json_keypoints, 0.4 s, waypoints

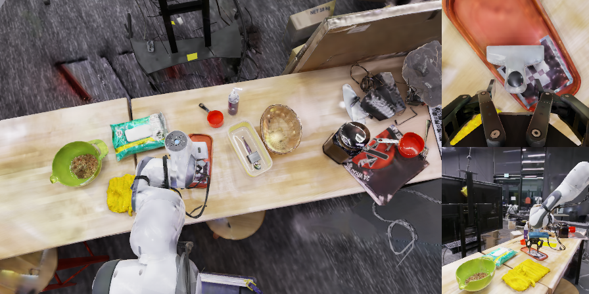R 514 21 37, 1 0 -100, -55 -83 0, 57. Camera 244 -139 1216, 29 3 -96, 9 -100 0
{"arm": {"points": [513.1, 21.2, 157.2, 535.1, 52.7, 37.3, 492.6, -11.2, 37.2]}}

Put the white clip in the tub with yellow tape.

{"arm": {"points": [516.8, 20.9, 152.2, 522.9, 30.0, 32.1, 510.2, 10.8, 32.2]}}
